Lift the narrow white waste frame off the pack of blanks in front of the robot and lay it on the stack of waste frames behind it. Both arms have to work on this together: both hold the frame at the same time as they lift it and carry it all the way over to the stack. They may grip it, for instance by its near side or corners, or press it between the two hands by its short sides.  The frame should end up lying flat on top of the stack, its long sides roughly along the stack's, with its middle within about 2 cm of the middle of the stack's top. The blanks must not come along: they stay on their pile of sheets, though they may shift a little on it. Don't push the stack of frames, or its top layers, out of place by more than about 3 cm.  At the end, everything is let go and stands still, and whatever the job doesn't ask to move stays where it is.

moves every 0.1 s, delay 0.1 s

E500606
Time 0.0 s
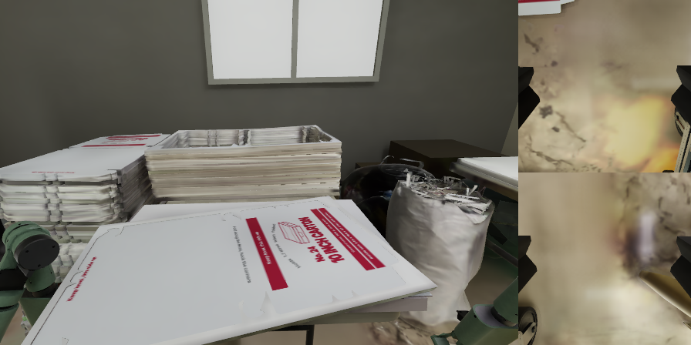C520 R612659347500597526600501497077e630639286 L381655347498600500600502500077e366631304 E500523

R497500500 L502499502 E500606
R497500500 L502499502 E500563
L501499502 E500515
hold
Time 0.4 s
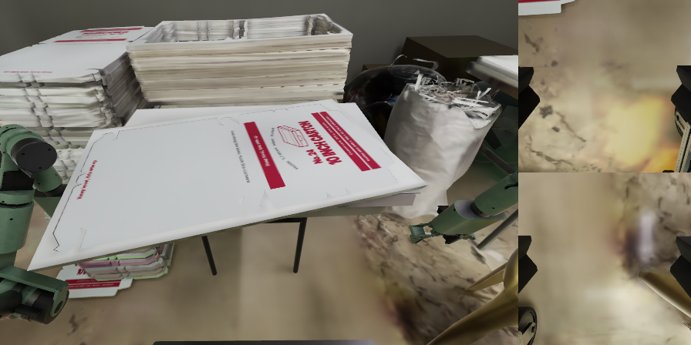C541 R612652345499597526600501498077e630633283 L380648343498600500600502501077e366624299 E500542

hold
hold
hold
hold
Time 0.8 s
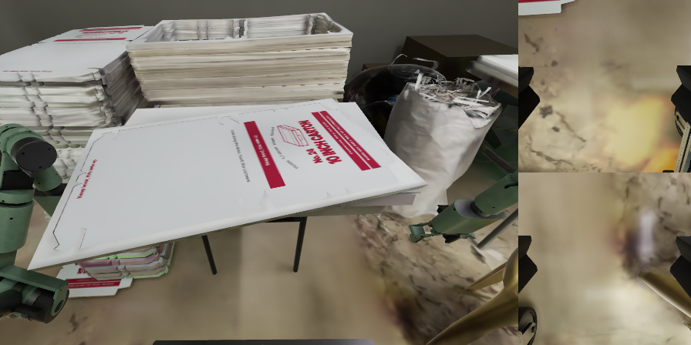C541 R612652345499597526600501498077e630633283 L380648343498600500600502501077e366624299 E500542

hold
R498492502500495500500 L500493499500504500500
R495485503500490500500 L500486498501508499500
R492478505500486499500 L499479497502511499500
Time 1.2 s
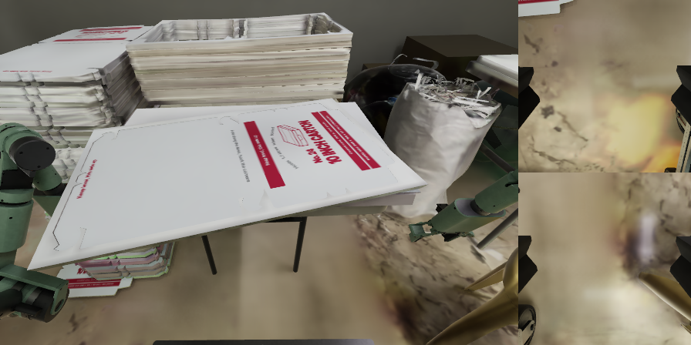C541 R610650346498597526600501503077e631631286 L380647343498600500600502497077e365623300 E500542

R490473506500483499500 L499476497501513499500e481483511
R489470508500482499500e516475532 L500474497501514499500e476479512
R490470508500482499500e517473531 L499474496502515499500
R491471508500481499500 L500475496502515498500
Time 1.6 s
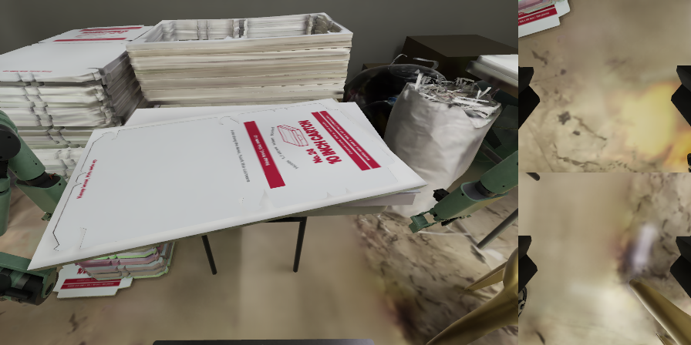C541 R606639348493597524596500528077e634624298 L380636341500600503597500477077e359617305 E500542

R489471508499482499500 L500475497501515498500e485480512
R488472508499482499500 L500476497501514499500e479477511
R488471509500482499500e512469526 L499475496502514499500
R489471509500482499500e516467524 L501475495502515499500
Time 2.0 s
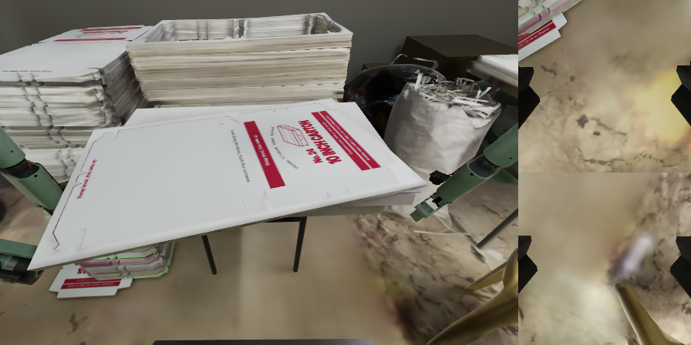C541 R601627351488597520585500553077e635613310 L380626339504600504590498456077e354609310 E500542

R490471509500481499500 L501475495502515499500e483477509
R490473509500482499500 L501476496502514498500e478474507
R489473510500482500500e506469520 L501476495501514499500
R488472510500482500500e509466519 L503476495501515499500
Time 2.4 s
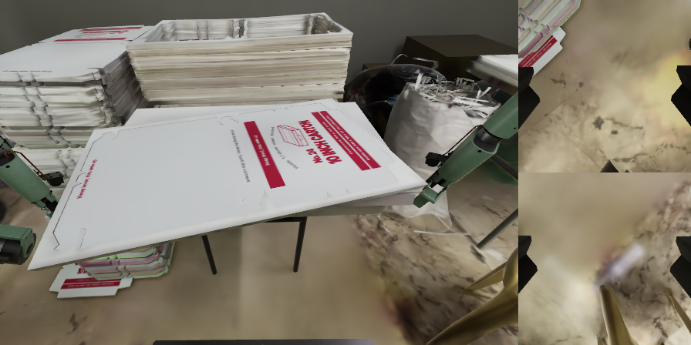C541 R596616355484597516567499575077e637601320 L381616337507600505579498438077e348600314 E500542

R490472510500482499500 L503476495502515498500e479472505
R489473511500482499500 L504475495502515498500e473468501
R489475510500482499500 L504476495502514499500
R491479508500485499500e502473512 L504480496502511499500
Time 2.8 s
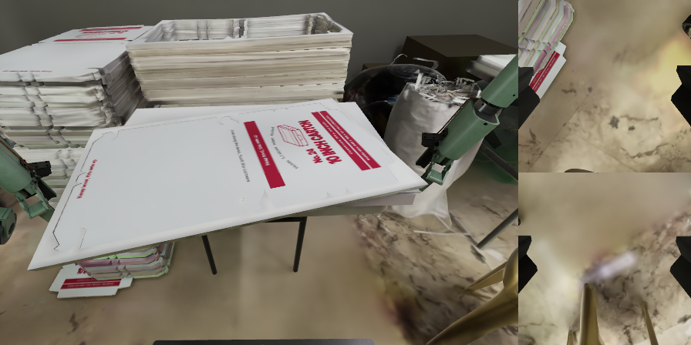C541 R591605359481598511543498590077e637589328 L382606335511599506563498422077e342590317 E500542

R492483507500488500500e505476509 L504484497501510499500e483476499
R496491504500494500500 L502492498500505500500e483482496
R499497501 L499498500
hold
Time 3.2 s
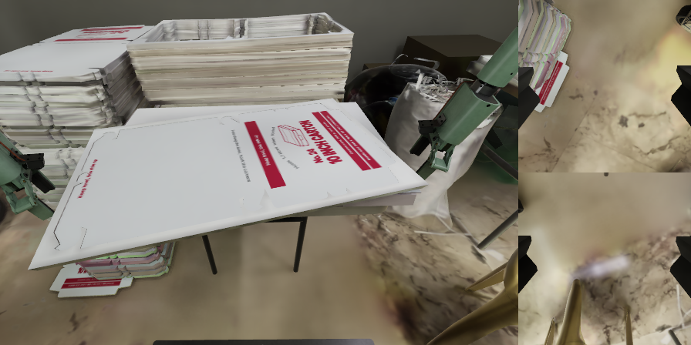C541 R589599361481598508530498595077e638581331 L384600334512599506553498415077e338583317 E500542

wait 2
Re512492498
Re524484495
Re527481494
Re525479491
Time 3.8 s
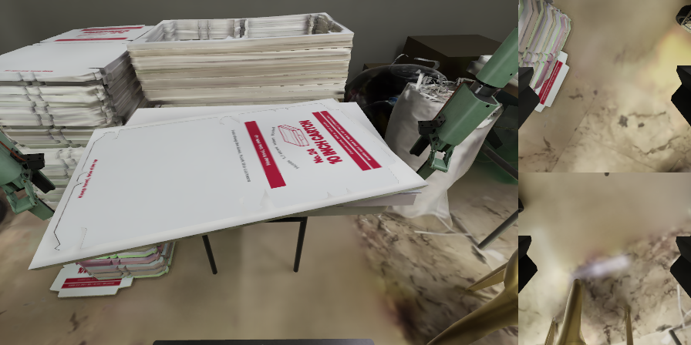C541 R589599361481598507530499595077e643577330 L384600334512599506553498415077e338582317 E500542

Re528475488
Re529470486
R500501498e528470486
R500503498e528469485
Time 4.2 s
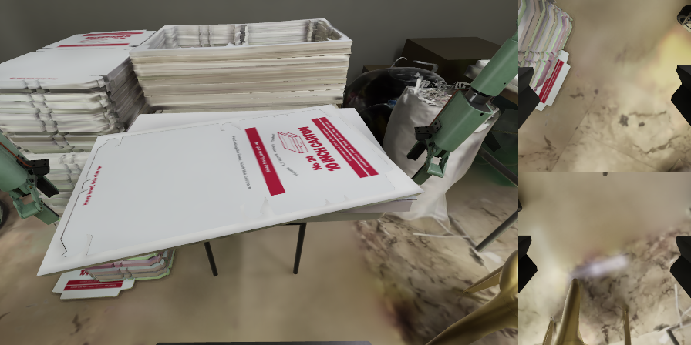C541 R589604362482598508530498595077e650575327 L384605334512599506554499416077e338587315 E500542

R500505498e526470484 L500504500
R501506498e524471485 L500504499
R501507498e523472485 L499506499
R500508498e521472485 L499507500
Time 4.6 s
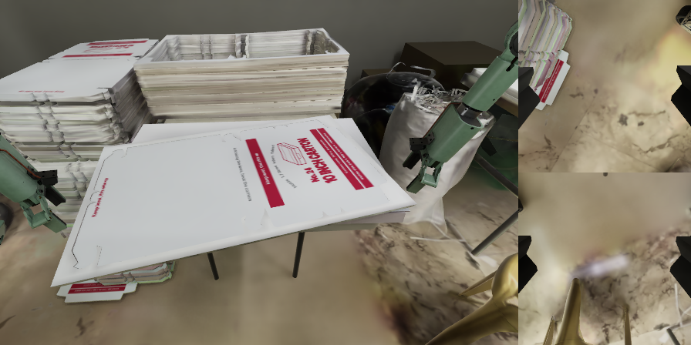C541 R589611362481598508530498595077e657573323 L384613334512599506554498416077e339594311 E500542

R501509498e519471486 L500508499
R501509498e518471486 L500508499
R501509498e516472488 L499508499
R501510498e514472488 L499508499
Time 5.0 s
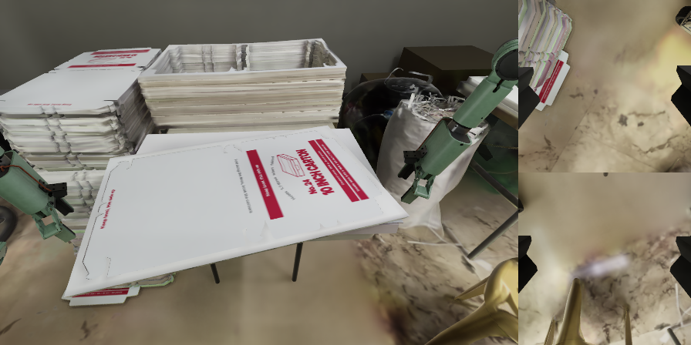C541 R589621361481598508530498595077e663572320 L384622335512599506554498416077e339601306 E500542

R501510499e513472489 L499509499
R500509499e511472491 L499509499
R501509498e510472491 L499509499
R501509498e509472492 L499509500
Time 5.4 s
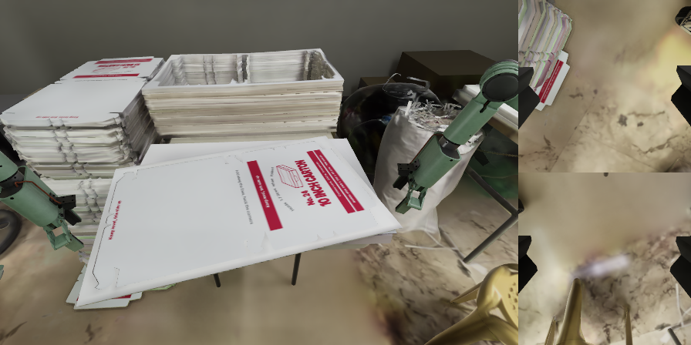C541 R589631361481598507530499595077e666572317 L384631334512599506554498416077e338608299 E500542

R501510499e508473493 L499509500
R500509499e506473494 L498509499
R501510499e505474495 L498510499
R501510499e505474495 L499510500
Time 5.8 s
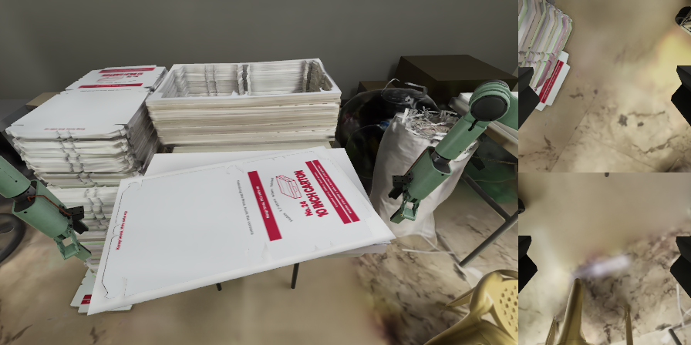C541 R588640361481598507530499595077e668571315 L384641334512599506554498416077e337613291 E500542

R501510499e504474496 L499510500
R501510499e503474497 L498510499
R501509499e502475498 L498509499
R501509499e501475499 L499509500
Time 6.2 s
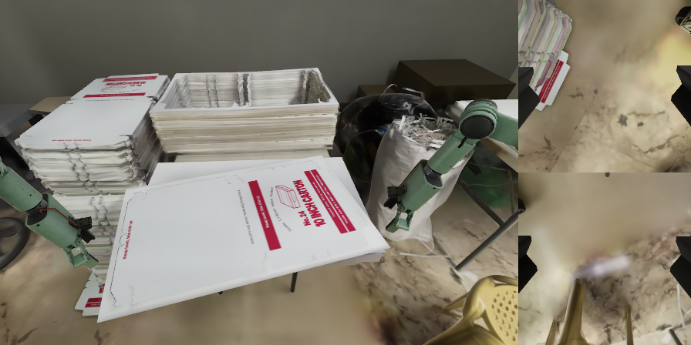C541 R589650361481598507530499595077e669572314 L384651334512599506554498416077e337617284 E500542

R501510500e500475500 L499510500
R500510500e499475501 L499510499
R500510499e498476501 L499510499
R501509499e499481501 L499510499
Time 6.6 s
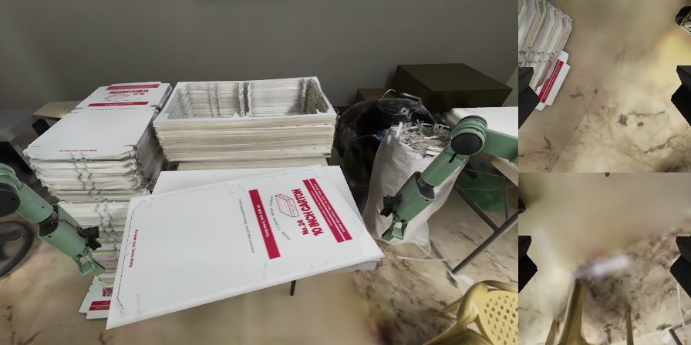C541 R589661361481598507530499595077e669573314 L384661334512599506554498416077e337620278 E500542

R501509500 L499510499
R501510500 L499510500
R500511499 L499510500
R500508500 L500508500
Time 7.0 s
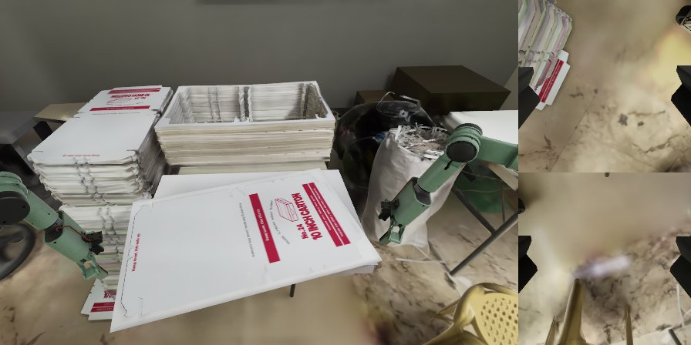C541 R589665361481598507530499595077e669572314 L383666334512599506554498416077e337621274 E500542

R500505500 L500505500
R501503500 L500503500
hold
hold
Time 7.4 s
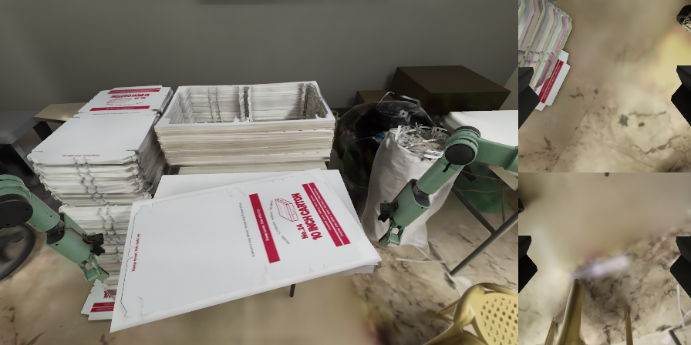C541 R589666361481598507530499595077e669572314 L383667334512599506554498416077e337621274 E500542

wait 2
R497494502500496500500 L502494499500503500500
R495488505500491499500 L503489499501505500500
R492482508500487499500 L505485497501507499500
R489478510499484500500e485509511 L507480497501508499500
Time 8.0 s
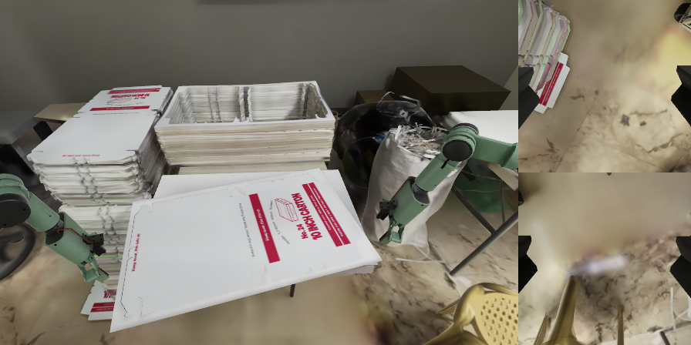C541 R588664362482598505520498598077e667573316 L385665333513599505549498413077e337621275 E500542

R487478510499483500500 L508479497501509499500
R486480509499484499500 L508479498501509499500
R485481510500484499500 L508480498501509499500
R484482509500483499500 L509482498501509499500
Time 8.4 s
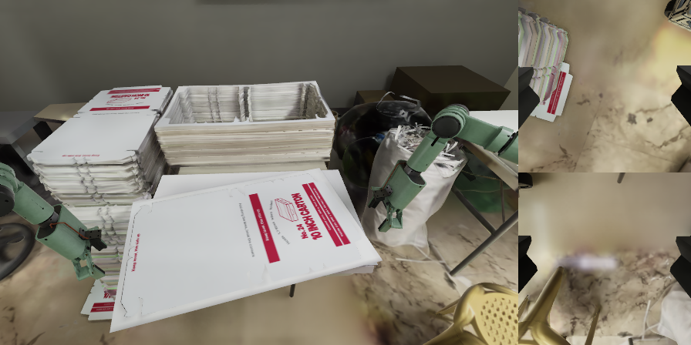C541 R583655366482598500495500600077e659576321 L388657332515599504537498407077e336618280 E500542

R480481510499485499500 L511480498501508500500
R476481510499488500500 L513478498501507500500
R483489506500494500500 L509486499501503499500e510500513
R492495502e485513503 L504493500e508502506
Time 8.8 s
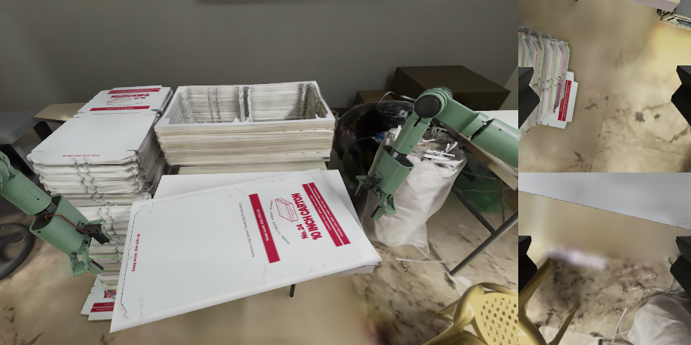C541 R574648371483598496475500597077e648580328 L393649331516599504526500403077e338616287 E500542

R496497502e488514500 L503496499
R495497501 L503497500
R496498501 L502497500
R496498501e490511500 L502497500
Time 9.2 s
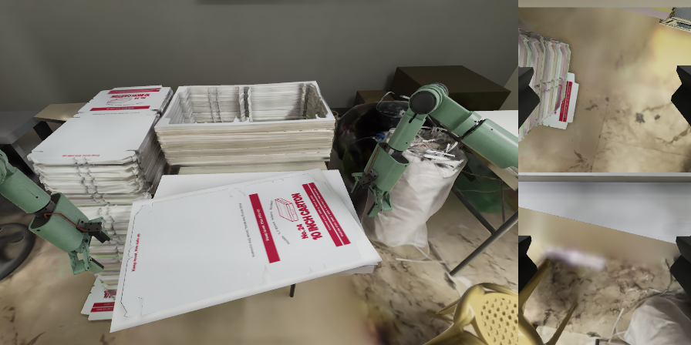C541 R572647372483599496474500597077e643584328 L394647331517599505526500404077e339616288 E500542

R497498501e488515499 L502498500
R497500499 L501498500
R497499500 L501498500
R498499501 L501498500
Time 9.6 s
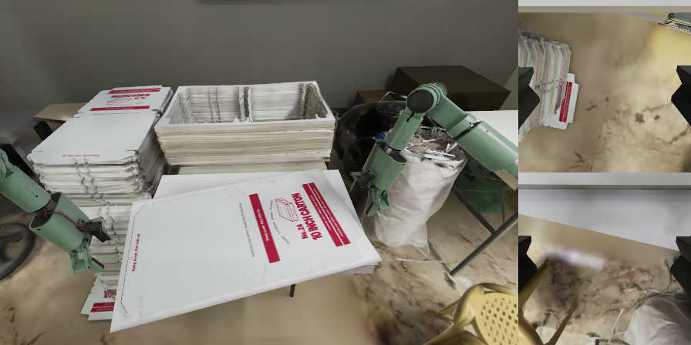C541 R571646372484599496474500597077e640588328 L394647331517598505526500404077e340616289 E500542

R498499501e489512498 L501498500
R498498501e486515498 L501498499
R497500499 L501498499
R498499500 L501498500
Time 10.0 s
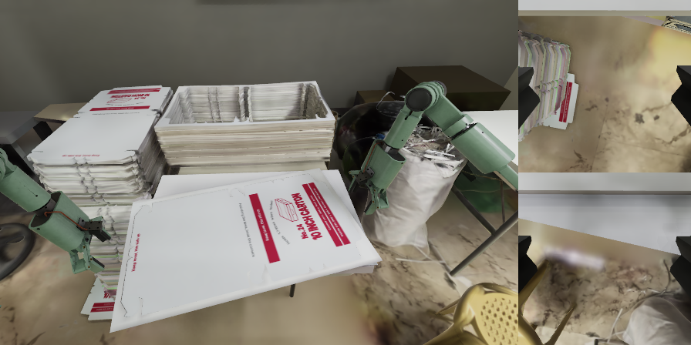C541 R570645373484599496475499597077e637591328 L395646331517598505526500404077e340616290 E500542

R498498500 L501498500
R498498501e490509499 L501498500
R498499501e488511499 L502498500
R497500499 L502498500
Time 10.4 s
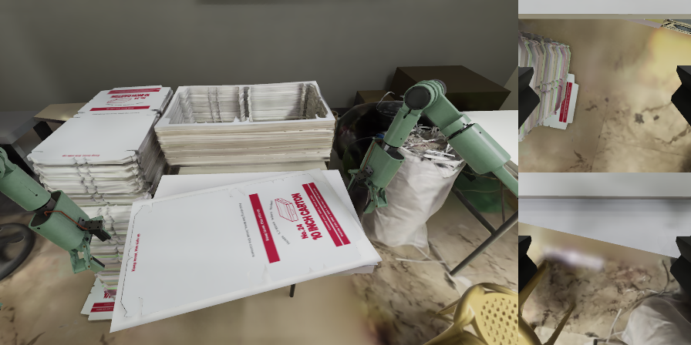C541 R569644373483599497475499597077e634593328 L395645331517598505526500404077e341616290 E500542

R498499500 L501498500
hold
Re494505499
Re494505499
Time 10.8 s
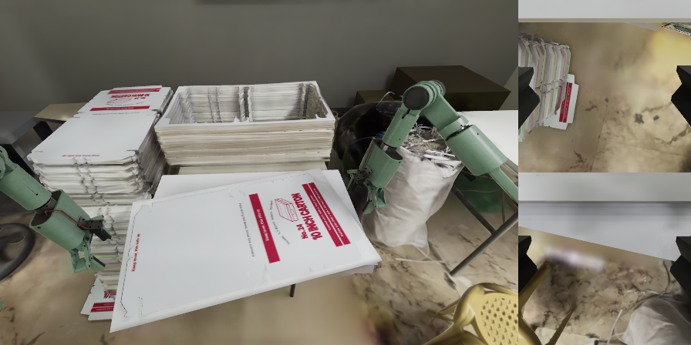C541 R569644373483599496475499597077e633594328 L396645331517598505526500404077e341616291 E500542

hold
hold
hold
hold
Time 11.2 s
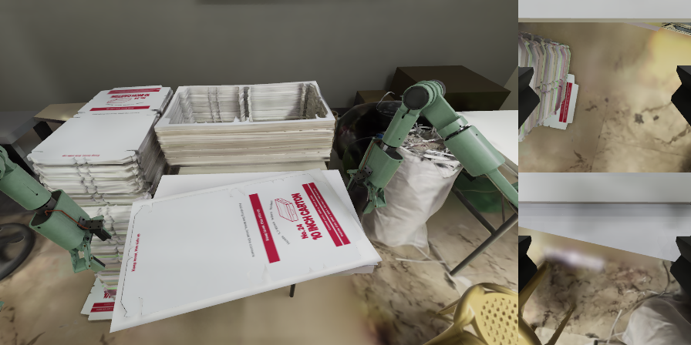C541 R569644373483599496475499597077e632595328 L396645331517598505526500404077e341616291 E500542

R499505500 L501505500
R499510500 L503510500500501500500
R499509500 L503509501
R498508499 L503508501
R497507499e491511496 L504508501
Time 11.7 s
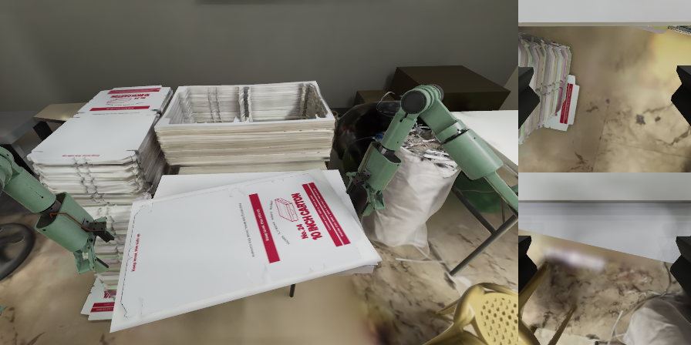C541 R568647373483599496475500597077e631597327 L397648331517599505526500403077e342617290 E500542

R497507499e490511496 L505508501
R497507499 L505507501
R498506499500499500500 L504505500500501500500
R497504499 L504503501
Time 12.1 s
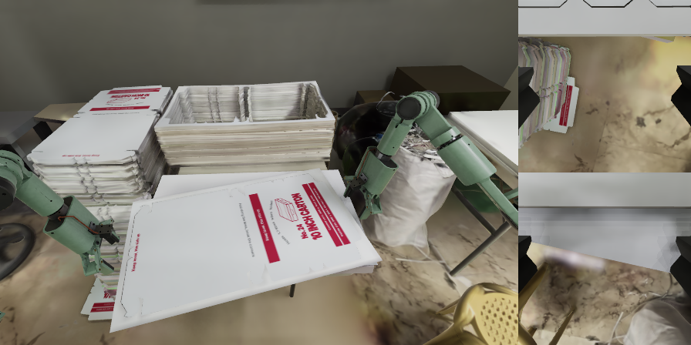C541 R567651372484599496474500597077e629600326 L399651332517599505526500403077e343618288 E500542

R495502499 L505502501
R495501499e490507498 L505501501
R496501499e490507498 L504501501
R496501498 L504501501
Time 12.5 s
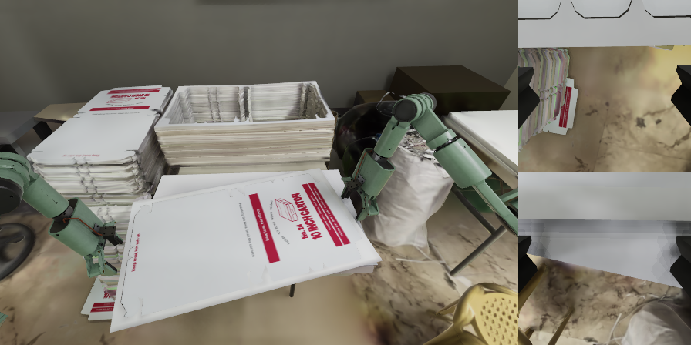C541 R565652372484599496474499597077e627602325 L400652331516599504525500403077e344619289 E500542

R497501499 L503501501e507503502
R497500499 L503500501e508503502
R498500499 L503500501
R498500500 L503500501
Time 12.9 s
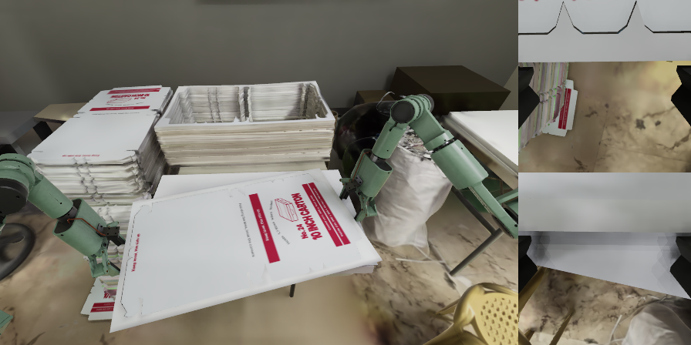C541 R564652372484599496474500596077e625603325 L402653332517599504525500403077e346620289 E500542

R497499500e491505499 L503499501
R497499499e490506498 L502499501
R497500499 L502499500
R498500499 L502500500
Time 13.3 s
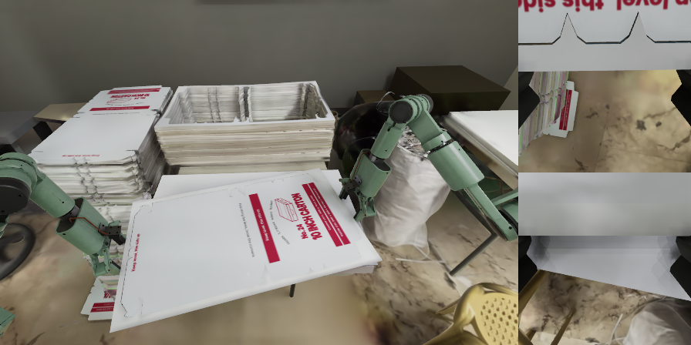C541 R564652372484599496475500597077e623604325 L403653332517598504525500403077e347620290 E500542

R497500499 L502500501
R497499499 L502499501
R497499498 L503499501
R496499498e492504498 L503500501
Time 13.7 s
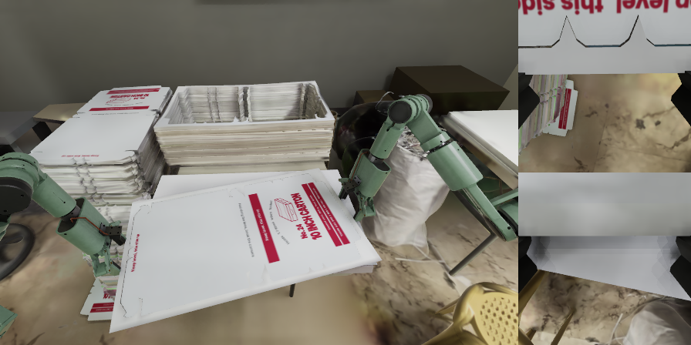C541 R563653372485599496475500597077e622604325 L403653332516599504525500403077e347621290 E500542

R496499498e491505498 L503499501
R495500498 L504499501e507503503
R496499498 L504499501e508503502
R496499498 L503499501
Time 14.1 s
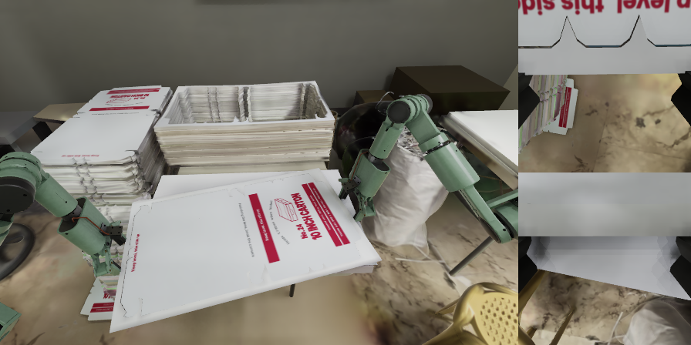C541 R564653372485599496475500597077e620606324 L403653332515599504525500403077e349621291 E500542

R496499498 L503499501
R497499498 L503499501
R497499498 L502499501
R496499498 L502499501
R496499498 L503499501
R496499498 L503499501
R496498499 L503499501
R495498498 L504499501
R494499497499499501500 L505499501
R494499498 L506499501
R493498497 L505499502
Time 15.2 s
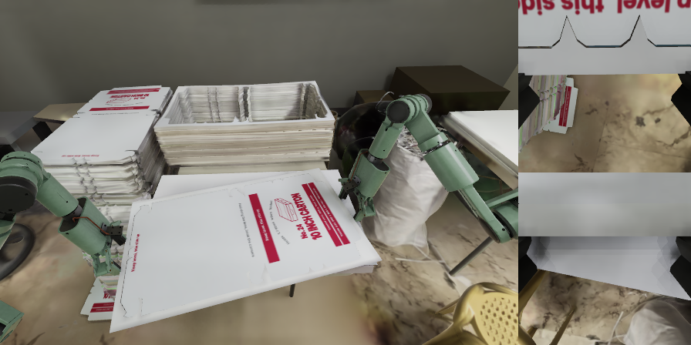C541 R564653372486599496475500597077e620606324 L403653332514599503525500403077e350622291 E500542

R494497497 L505498502
R495497498 L505497501
R494496498e493503498 L504496501
R494496497e492504498 L505496501
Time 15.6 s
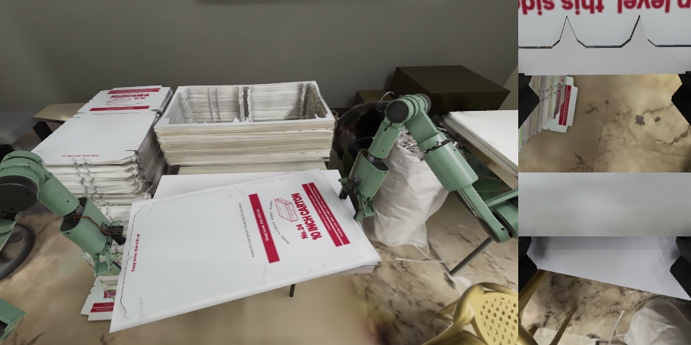C541 R564653372487599496475501597077e619606325 L403653332514599503525500403077e350621292 E500542

R495496497 L505495501
R495495498 L505495502
R495494498 L505495502
R495494498 L504494501e507501504
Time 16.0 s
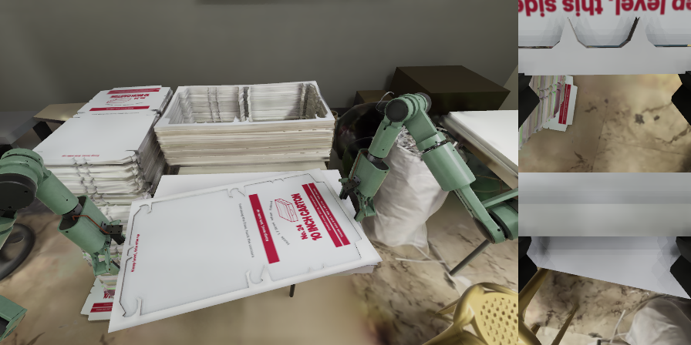C541 R564652371487599495475501597077e618606325 L403652332513599503525499403077e351621293 E500542

R494494498 L505494501e508501505
R495494498 L506494502
R495493498 L505494502
R495493499e492502500 L505494502
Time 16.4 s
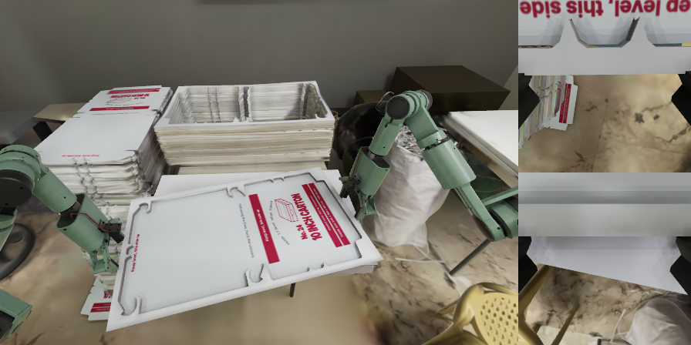C541 R564650371487599495475501597077e617605325 L403650332513599503525499403077e352621294 E500542

R495493499e491502499 L505494501
R494494498 L505494501
R494494498 L505494501
R495494498 L505494502
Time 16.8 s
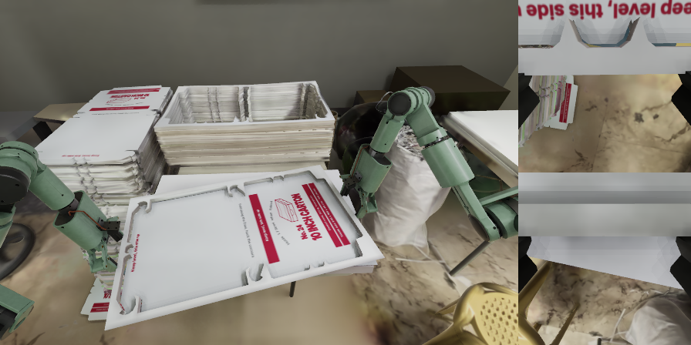C541 R564648371487599495475501597077e616605325 L403648332513599503525499403077e353621295 E500542

R495495499 L505495502
R494496499 L505495502
R495497498 L505497502
R495498498 L505498501
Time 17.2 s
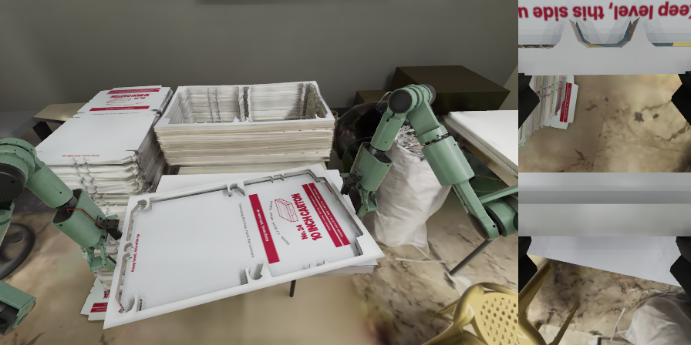C541 R564646371487599495475501597077e615605326 L403647332513599503525499403077e353620297 E500542

R495498498 L505498501
R495498498 L506499501
R495498498 L505499501
R494498498 L505498502
R495498499 L506498502
R495499499 L505499501
R494499498 L505499501
R495498498 L505498502
R495493498 L505494502
R495489498 L505490502
R496482497 L504483504500501499500
R496478495500500502500 L503477505500502499500
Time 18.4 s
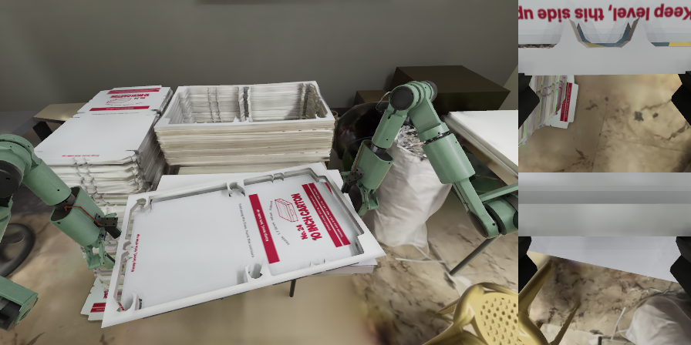C541 R564644371487599495476502597077e615604327 L403644332513599502524499403077e353618299 E500542

R497472492500502502500 L502471510501504498500e494476523
R498467489500503502500 L500468514501505498500e489470525
R497468487501504501500 L500468518501505499500
R497470486501504501500 L501468520501506499500
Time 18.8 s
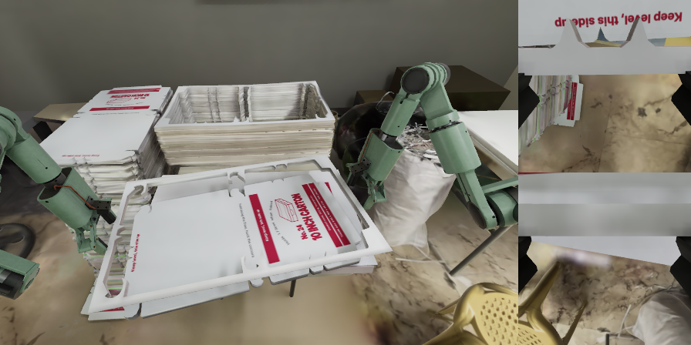C541 R564632367486599495481502598077e614600329 L401632337514599502519499402077e352609308 E500542

R497470486500505501500 L501469522500507498500
R496471487500505502500 L501471522500507498500e490466519
R495471489501504502500 L501470524501506499500e489463518
R495472490501504501500 L501470524501505499500
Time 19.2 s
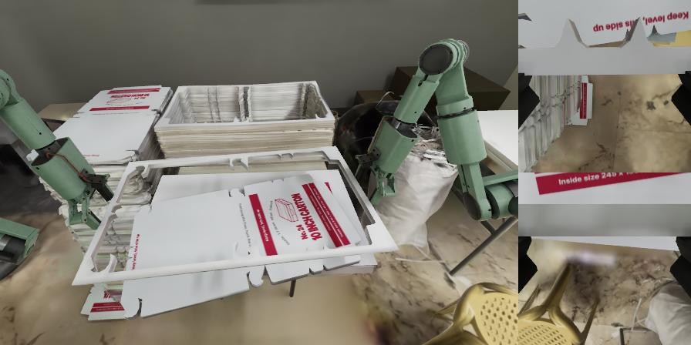C541 R564620361486599497490502599077e611596332 L400620345514599500510499401077e351597318 E500542

R495471493501504501500e498481510 L503470524501505498500
R495471496501504501500e501478511 L504471524500505498500
R496475499501503501500 L504475520500504499500e499471513
R495478502 L504477516501503499500e496472509
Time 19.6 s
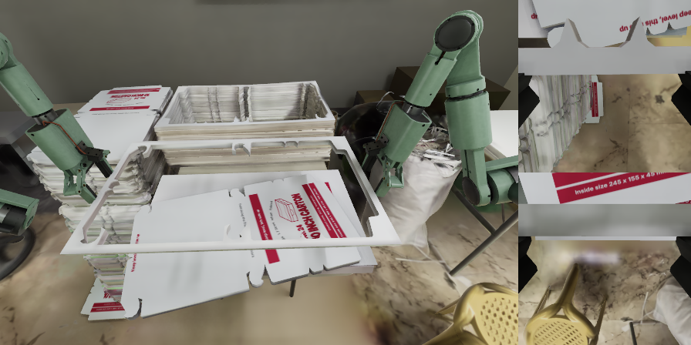C541 R564609357486599498497502600077e609589336 L399609355514599499503498400077e351586324 E500542

R494482503501500502500 L504482512
R495487504e487494503 L504487509
R496493503 L505493505
R495497501 L505497502
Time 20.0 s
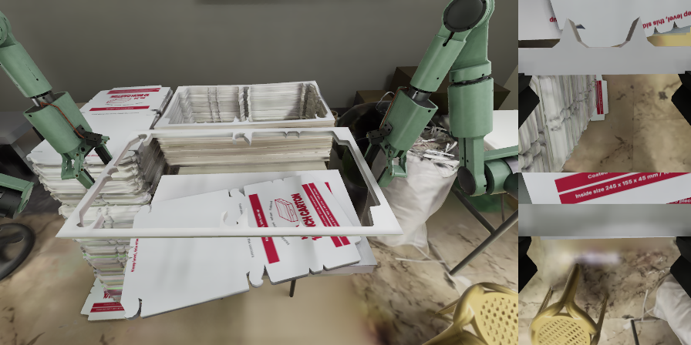C541 R564602358486599499499501600077e606585338 L398603359514599499501499400077e351578327 E500542

R496499501 L505499501
R496499501 L505499501
R496499501 L505499501
R496499501 L505499501
R496499501 L505499501
R496498501 L505499501
R496498501 L505499501 B505500499
R496499501 L505499501 B510500499
R496499501 L505498500 B515500499
R496499501 L505498500 B518500500
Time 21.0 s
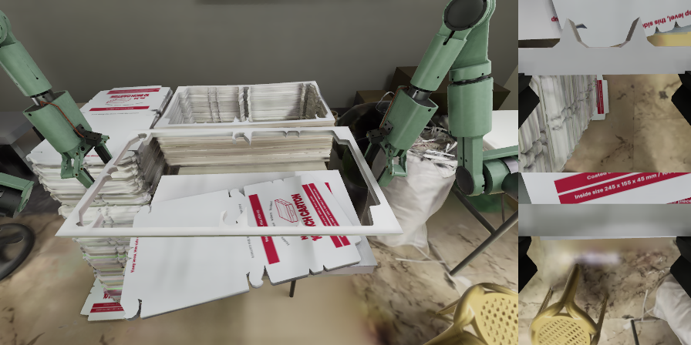C541 R564602358486599499500501600077e605585338 L398603359514599499500499400077e351578328 E500542

R496499501 L505499501 B520500500
R496499501 L505499501 B520500500
R496499501 L505499501 B520500500
R496499501 L505499501 B520500500
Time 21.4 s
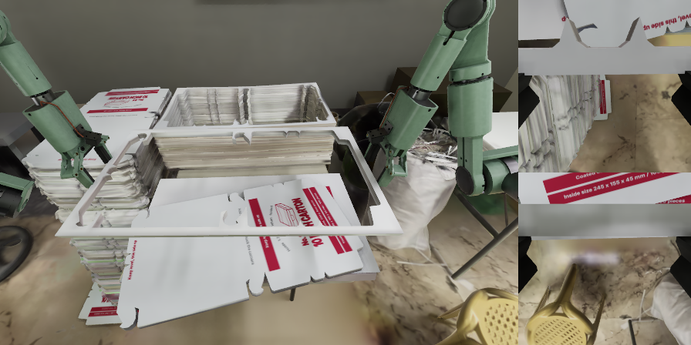C541 R564602358486599499499501600077e605585338 L398603359514599499500499400077e351578328 E500542

R496498502 L505499501 B519500500
R496499502 L505499501 B519500500
R496499501 L505499501 B519500500
R496499501 L505499501 B520500500
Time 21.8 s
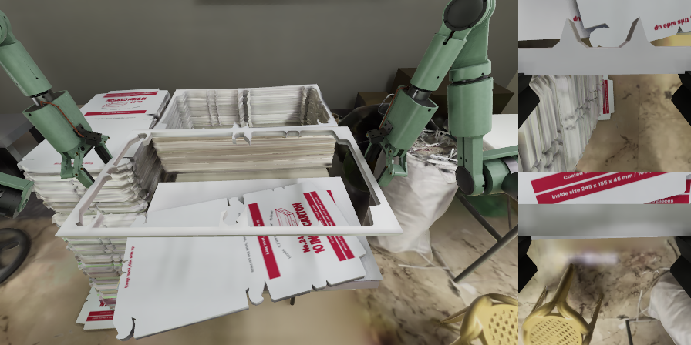C541 R564602358486599499499501600077e605585338 L398603359514599499500499400077e351578328 E500542

R496499501 L505499501 B520500500
R496499501 L505499500 B520500500
R496499501 L505499501 B520500500
R496499501 L505499501 B520500500
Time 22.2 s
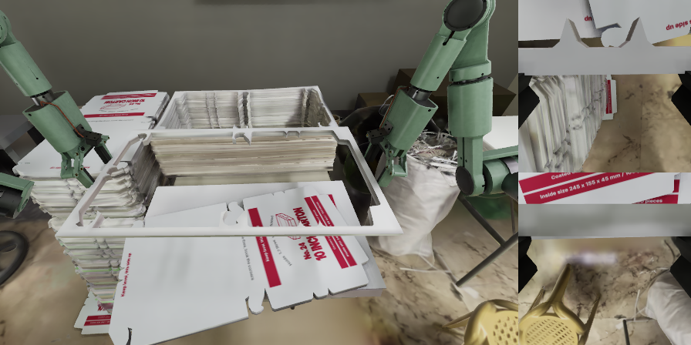C541 R564602358486599499499501600077e605585338 L398603359514599499500499400077e351578328 E500542

R496498501 L505499501 B520500500
R496498501 L505499501 B520500500
R496499501 L505498501 B520500500
R496499501 L505499500 B519500500
